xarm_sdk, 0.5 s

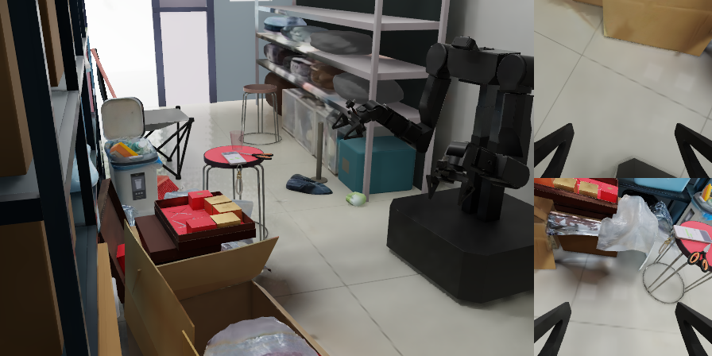R 580 -246 219, 84 -12 -52, -2 -98 19, 99. L 525 350 136, 48 26 -84, 37 -93 -8, 100. Base. Camera 1665 1606 790, -36 -87 -34, -93 38 0
right.set_servo_cartesian([579.8, -246.5, 218.9, 160.0, -56.1, 15.6])
right.set_gripper_position(845)
left.set_servo_cartesian([524.9, 349.6, 135.9, -174.7, -32.4, 18.8])
left.set_gripper_position(847)
base.move(0.0, 0.0, 0.0)

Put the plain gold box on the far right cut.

right.set_servo_cartesian([579.7, -246.8, 219.0, 160.1, -56.0, 15.6])
right.set_gripper_position(843)
left.set_servo_cartesian([524.9, 349.5, 135.8, -174.7, -32.4, 18.8])
left.set_gripper_position(845)
base.move(24.9, -0.5, -0.8)
